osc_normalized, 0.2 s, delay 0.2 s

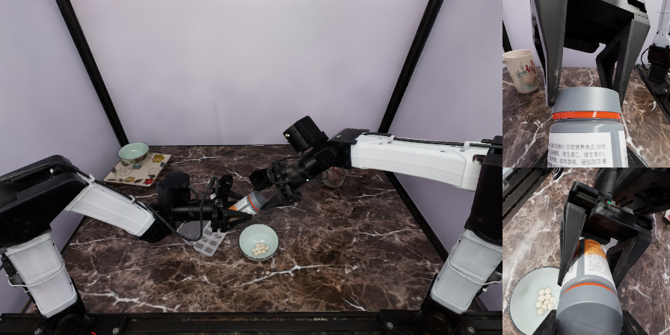R 243 -25 194, -7 75 -66, 90 34 29, 50. L 238 15 158, 11 -99 -12, -99 -11 3, 52. Camera -176 -1 655, 76 0 -65, 0 -100 -1

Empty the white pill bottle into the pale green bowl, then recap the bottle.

[0.000, -0.002, -0.001, -0.022, 0.220, -0.189, 0.16, 0.000, 0.000, 0.000, 0.000, 0.000, 0.000, 0.13]
